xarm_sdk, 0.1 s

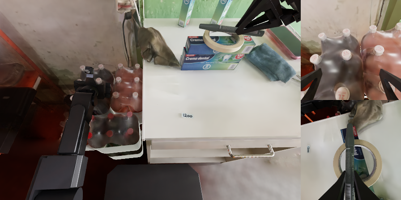R 532 -202 151, 9 57 -82, 97 -24 -6, 14. L 609 272 -172, 84 9 -53, 1 -99 -15, 99. Base. Camera 218 25 341, 51 -1 -86, -1 -100 1
right.set_servo_cartesian([532.4, -201.8, 150.8, -175.8, -35.1, 73.9])
right.set_gripper_position(115)
left.set_servo_cartesian([609.3, 272.4, -171.6, -164.7, -56.4, -12.3])
left.set_gripper_position(842)
base.move(0.0, 0.0, 0.0)

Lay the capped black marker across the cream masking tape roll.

right.set_servo_cartesian([537.0, -199.7, 141.0, -175.7, -35.3, 74.1])
right.set_gripper_position(49)
left.set_servo_cartesian([609.2, 272.4, -171.7, -164.7, -56.2, -12.2])
left.set_gripper_position(841)
base.move(0.0, 0.0, 0.1)
